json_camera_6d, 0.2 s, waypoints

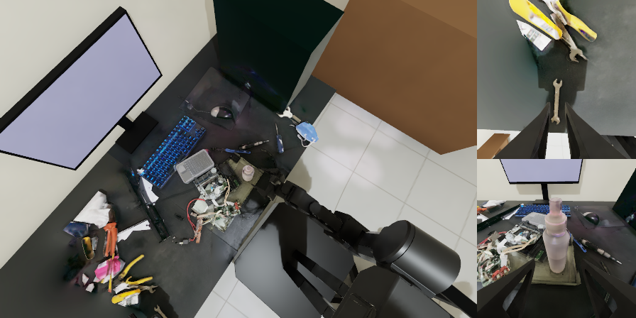R 83 77 848, -78 -39 48, 54 -82 21, 74. L -306 597 771, -25 14 96, 62 -74 27, 23. Camera 961, 0 -24 -97
{"right": {"position": [0.083, 0.077, 0.848], "rotation": [-0.313, -0.424, -0.850, 0.539, -0.816, 0.208], "gripper": 0.074}, "left": {"position": [-0.306, 0.597, 0.771], "rotation": [-0.743, -0.663, -0.095, 0.621, -0.735, 0.272], "gripper": 0.023}}

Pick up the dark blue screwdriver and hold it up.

{"right": {"position": [0.121, 0.077, 0.842], "rotation": [-0.321, -0.501, -0.804, 0.592, -0.768, 0.243], "gripper": 0.040}, "left": {"position": [-0.274, 0.561, 0.745], "rotation": [-0.630, -0.738, -0.243, 0.664, -0.674, 0.323], "gripper": 0.050}}
